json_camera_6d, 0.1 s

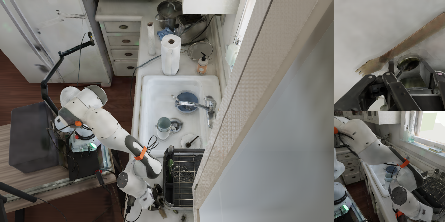R -25 494 1317, 51 54 67, 22 -84 50, 39. Camera 1399, 0 -52 -86
{"arm": {"position": [-0.025, 0.494, 1.317], "rotation": [-0.831, 0.109, 0.545, 0.220, -0.835, 0.503], "gripper": 0.039}}

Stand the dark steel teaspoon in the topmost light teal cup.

{"arm": {"position": [-0.026, 0.494, 1.318], "rotation": [-0.831, 0.109, 0.545, 0.220, -0.836, 0.502], "gripper": 0.039}}
